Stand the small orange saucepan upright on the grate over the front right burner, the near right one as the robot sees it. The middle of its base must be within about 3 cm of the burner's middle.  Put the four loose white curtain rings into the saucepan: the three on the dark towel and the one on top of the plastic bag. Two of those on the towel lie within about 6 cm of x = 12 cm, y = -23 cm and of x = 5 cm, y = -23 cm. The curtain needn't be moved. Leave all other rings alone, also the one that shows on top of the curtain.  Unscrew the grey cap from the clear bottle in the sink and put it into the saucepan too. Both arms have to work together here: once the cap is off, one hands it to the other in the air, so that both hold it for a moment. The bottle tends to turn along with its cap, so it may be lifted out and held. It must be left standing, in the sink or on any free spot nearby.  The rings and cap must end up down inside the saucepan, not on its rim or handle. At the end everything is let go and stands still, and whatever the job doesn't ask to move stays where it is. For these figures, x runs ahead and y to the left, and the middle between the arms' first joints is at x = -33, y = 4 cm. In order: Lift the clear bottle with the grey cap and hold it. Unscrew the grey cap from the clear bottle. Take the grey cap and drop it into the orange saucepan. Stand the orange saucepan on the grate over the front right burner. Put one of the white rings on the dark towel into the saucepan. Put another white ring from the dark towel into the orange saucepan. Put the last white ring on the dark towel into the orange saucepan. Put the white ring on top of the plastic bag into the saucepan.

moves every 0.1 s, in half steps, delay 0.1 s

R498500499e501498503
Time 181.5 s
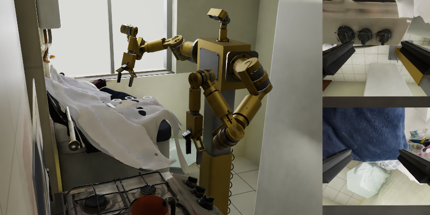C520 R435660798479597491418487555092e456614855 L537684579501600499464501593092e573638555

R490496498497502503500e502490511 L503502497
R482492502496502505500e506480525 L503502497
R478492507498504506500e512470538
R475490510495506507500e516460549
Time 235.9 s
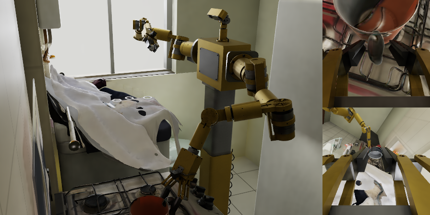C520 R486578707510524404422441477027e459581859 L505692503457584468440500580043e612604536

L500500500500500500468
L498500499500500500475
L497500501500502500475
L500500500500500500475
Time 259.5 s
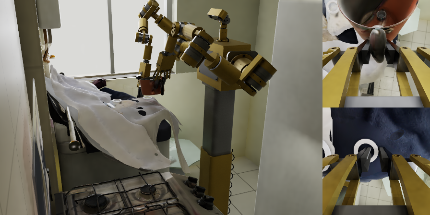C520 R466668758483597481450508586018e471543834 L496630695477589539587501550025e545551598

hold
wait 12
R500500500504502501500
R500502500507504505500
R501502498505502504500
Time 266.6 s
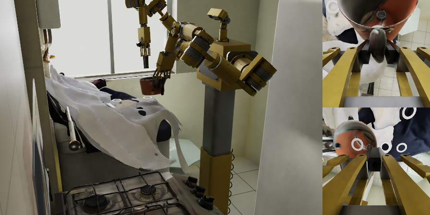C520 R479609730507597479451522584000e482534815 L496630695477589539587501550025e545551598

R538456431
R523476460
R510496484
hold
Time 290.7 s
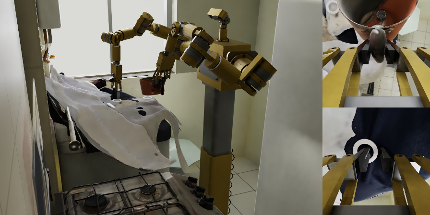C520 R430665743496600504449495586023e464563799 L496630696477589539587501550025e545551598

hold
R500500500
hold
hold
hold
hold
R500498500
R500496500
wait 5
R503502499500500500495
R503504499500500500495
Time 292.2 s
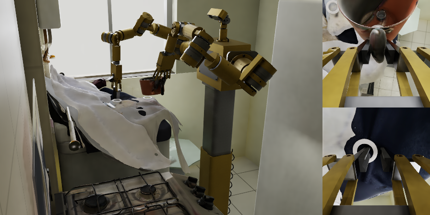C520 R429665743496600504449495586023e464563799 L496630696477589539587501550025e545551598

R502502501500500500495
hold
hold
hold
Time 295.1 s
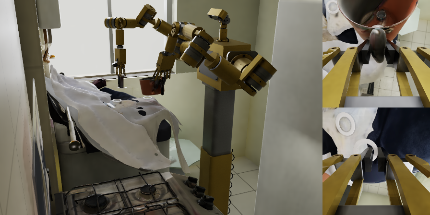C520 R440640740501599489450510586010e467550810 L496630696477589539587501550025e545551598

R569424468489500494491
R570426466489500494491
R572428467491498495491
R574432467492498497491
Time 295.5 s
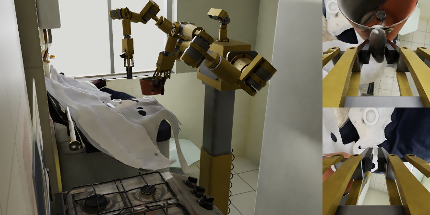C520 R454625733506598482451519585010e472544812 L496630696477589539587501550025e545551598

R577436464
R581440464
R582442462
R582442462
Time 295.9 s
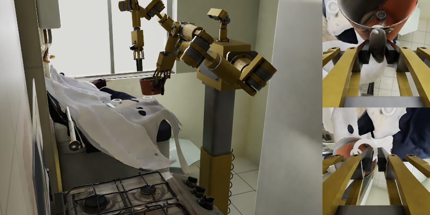C520 R471613726507598479451521585010e479538808 L496630696477589539587501550025e545551598

R574448466
R567454469
R536474483
R511492493
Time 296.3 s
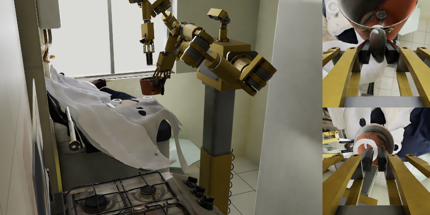C520 R485603719507598479450521584010e488533801 L496630696477589539587501550025e545551598

hold
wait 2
R496520492e494506498
R491570478502502501491e481518493
R495624468e466530489
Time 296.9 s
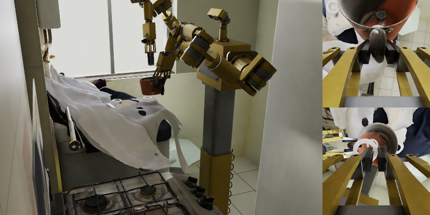C520 R486605717506597479450522584010e488534800 L496630696477589539587501550025e545551598

R508654471e459538491
R521644484e460538492
R523598496501498496491e472526496
R513542500e487512500
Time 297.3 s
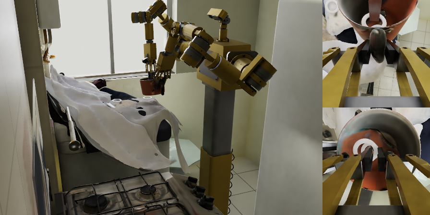C520 R487633712506598479450521584010e481540798 L496630696478589539587500549025e545551598

R501510503
hold
hold
hold
R500498500499500502529
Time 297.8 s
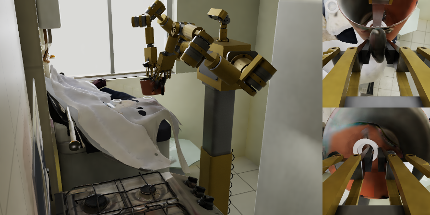C520 R488636712507598480450521584010e480542798 L496630696478589539587500549025e545551598

R500500500500500500529
R500500500500500500524
R501500498500500500507
hold
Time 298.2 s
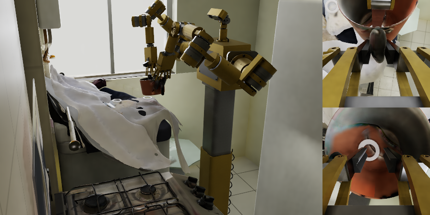C520 R488636711507598479450521584037e480541798 L496630696478589539587500549025e545551598

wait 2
R496468505
R494436511
R487414512
R483404513501500504500
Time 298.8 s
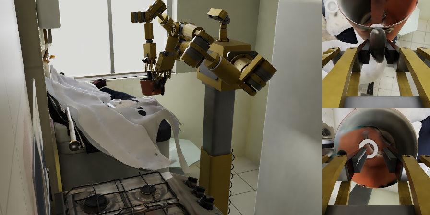C520 R487628714507598480451520585037e482539798 L496630696478589539587500549025e545551598

R459414519505500515492
R440428523509500522492
R439442522511502523490
R443450522509502522495
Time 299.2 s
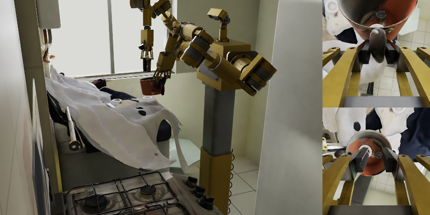C520 R478611718498599485449512585029e488535797 L496630696478589539587500549025e545551598

R468474512506500513500
R493492502
hold
hold
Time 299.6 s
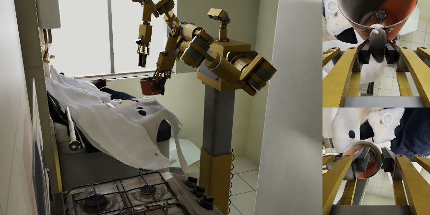C520 R472606721489599488449505586025e492534794 L496630696478589539587500549025e545551598

hold
R473522492499502502500e485510499
R410580478499504504500e454540487
R346648473502504507500e422576474
R320698492507502509500e409602469
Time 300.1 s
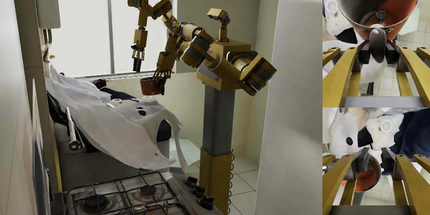C520 R459616717486598487449504586025e487539792 L496630696478589539587500549025e545551598

R343700511510500508500e420604473
R399646520509500503500e449576483
R463566514e479536492
R494516504
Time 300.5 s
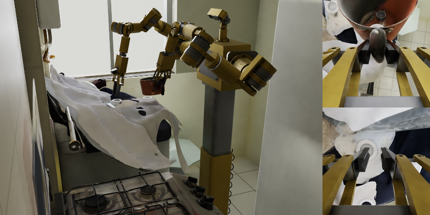C520 R432649718480598493449496586025e474555788 L496630696478589539587500549025e545551598

hold
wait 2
R499508497e499506496
R497522490503500499500e500518483
R498526489e499522478
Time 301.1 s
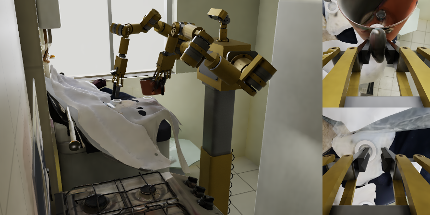C520 R431650718480598493450496586025e474556787 L496630696478589539587500549025e545551598

R503518492e500512489
R503506499
hold
hold
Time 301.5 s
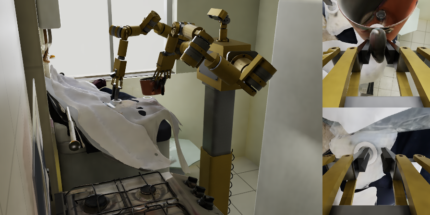C520 R431653717481598494450496586025e473559785 L496630696478589539587500549025e545551598

hold
R500502500
R501504498
R503506499
R503508499
R501506498
R500504500
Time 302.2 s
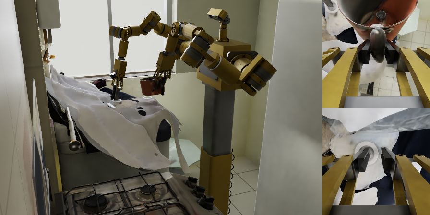C520 R431654716481598493449496586025e473559785 L496630696478589539587500549025e545551598

R500504500
R500504500
R500504500
R500504500
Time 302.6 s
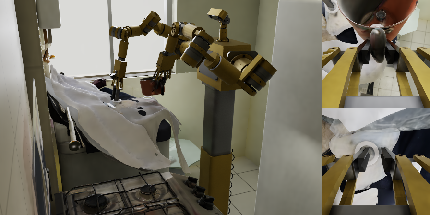C520 R431654716481598493449496586025e473559785 L496630696478589539587500549025e545551598

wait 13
R499500502500500500492
R499500504500500500492
R499500502500500500494
hold
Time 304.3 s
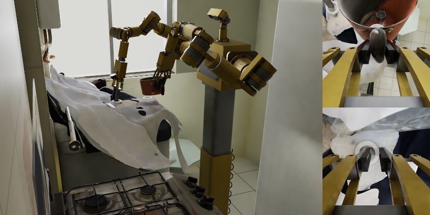C520 R432655715481598493449496586018e473559785 L496630696478589539587500549025e545551598

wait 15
R499498502496498499500
R498494506491498495500
R495496507493500495500
R497498503
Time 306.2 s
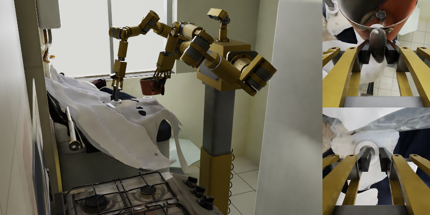C520 R431655716483598490449500586018e471559788 L496630696478589539587500549025e545551598

hold
hold
hold
R501502498
hold
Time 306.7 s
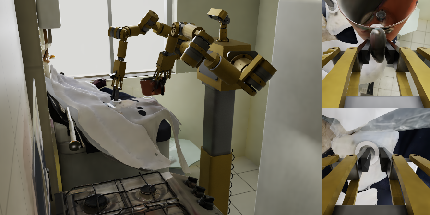C520 R431655717483598489448500586018e471559789 L496630696478589539587500549025e545551598

hold
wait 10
R500500500500500500482
R500500500500500500482
R500500500500500500492
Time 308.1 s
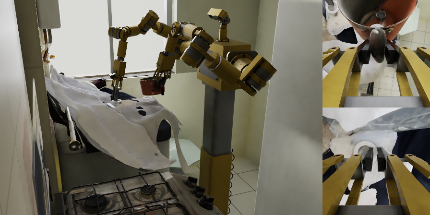C520 R431655717483598490448500586008e471558789 L496630696478589539587500549025e545551598

R500500500500500500493
R500500500500500500493
R500466500497500497493
R500432500494500493493
R511412498491500490493
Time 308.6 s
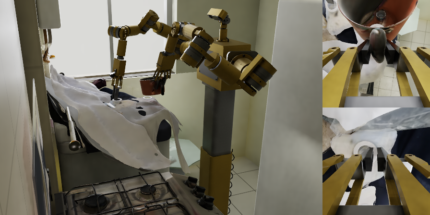C520 R431651718485598489448501585008e471558790 L496630696478589539587500549025e545551598

R527408497491500490493
R551416500491500488493
R572424501494500487493
R580426504496500488493
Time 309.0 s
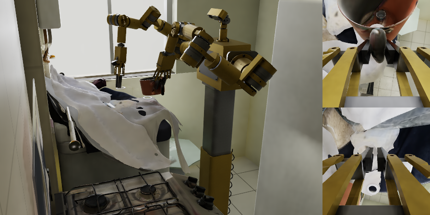C520 R439634718493598484449511585008e474552793 L496630696478589539587500549025e545551598

R580426502496498488493
R580428502496498488493
R580430502495500490493
R582432502496500492493
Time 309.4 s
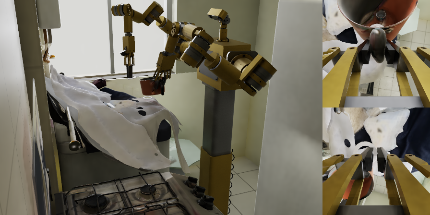C520 R456620718503598481450518585008e478545795 L496630696478589539587500549025e545551598

R584432503498498495493
R586436504
R588438504
R580444504
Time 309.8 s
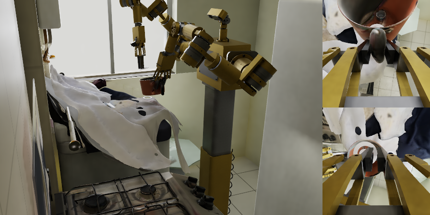C520 R474606720507598480451521585008e484538798 L496630696478589539587500549025e545551598

R570452502
R538474501
R511492500
hold
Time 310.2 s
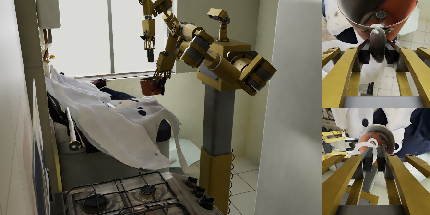C520 R485598720507597479450522584008e490533799 L496630696478589539587500549025e545551598

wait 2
R498516493e496504501
R492558480501502503493e483512500
R490610469e467524498
R501642468e458534498
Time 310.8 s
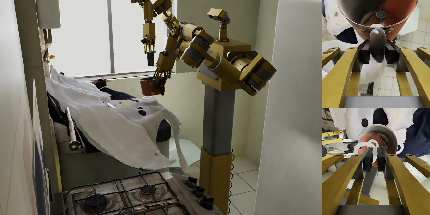C520 R485606716506598479450521584008e488534799 L496630696478589539587500549025e545551598

R514652480e456536497
R527630491501498496493e464532500
R525586501e476522502
R512536502e489510502
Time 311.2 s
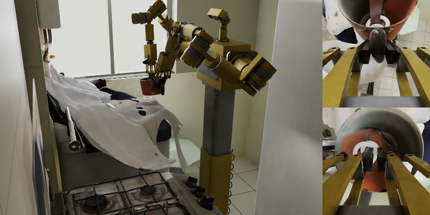C520 R488633712506598479450521584008e481540798 L496630696478589539587500549025e545551598

R504508501
hold
hold
hold
R500500500498500499531
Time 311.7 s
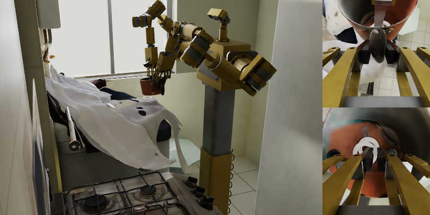C520 R489636712507598480450521584008e480541798 L496630696478589539587500549025e545551598

R500500500498500499531
R497500501500500500525
R500500500500500500507
hold
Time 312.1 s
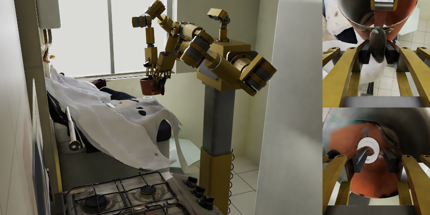C520 R489636712507598479450521584037e480541798 L496630696478589539587500549025e545551598

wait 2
R496464505
R494428511
R489404519
R487396529
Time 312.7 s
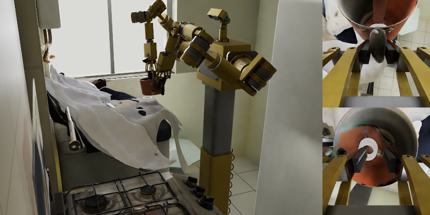C520 R487628715507598480450520584037e481539800 L496630696478589539587500549025e545551598

R486406555
R489420577
R490432579
R491440571
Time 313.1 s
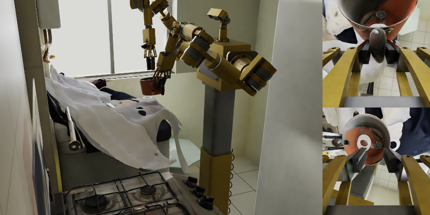C520 R485610727507598480451521585037e484533809 L496630696478589539587500549025e545551598

R494466540
R496488511
hold
hold
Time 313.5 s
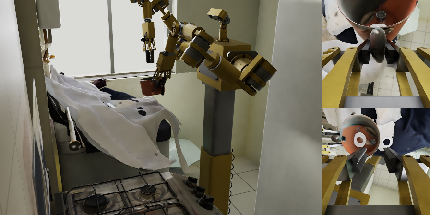C520 R484604734507598479451521585037e485531817 L496630696478589539587500549025e545551598

hold
L500498494e500502494
L501496479499494497490e499510485
L503494456499486496490e496520471
L501490434500478494490e497530456
L497488409499470491490e496540447
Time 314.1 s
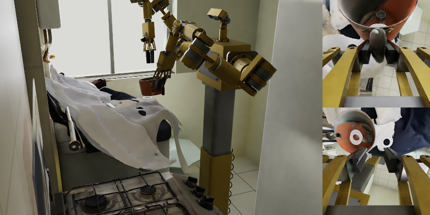C520 R484604735507598479451521585037e485531817 L496629689476590536583499556025e545554594

L491484390499462491490e499548440
L488484370501456492490e501556432
L485486350501448492490e507562428
L483488332502440494490e512566428
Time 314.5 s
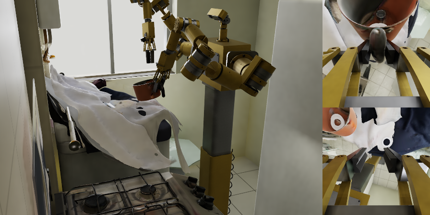C520 R484604735507598479451521585037e485531817 L494626664472592527562496579025e545563581

L488490319501436496490e518570428
L497494309503432497490e524570430
L509498307505430498490e529568434
L519504313505432498490e532564441
